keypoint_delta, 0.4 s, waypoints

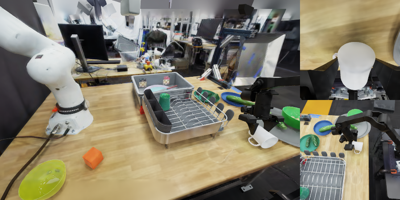R 546 452 403, 1 91 -43, 100 3 8, 61. Camera 493, 1 56 83, 100 -2 0

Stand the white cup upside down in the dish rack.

R464351480494520591472524606
